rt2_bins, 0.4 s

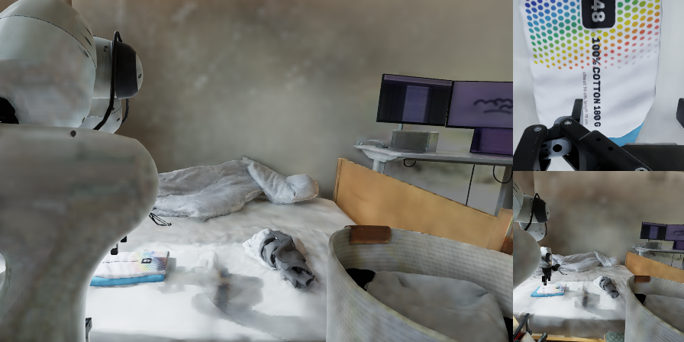R 415 509 108, -1 -1 -100, -77 -63 2, 88. Camera -76 -296 562, 86 47 -18, 49 -87 6

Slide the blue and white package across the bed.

0 128 128 128 128 128 128 1
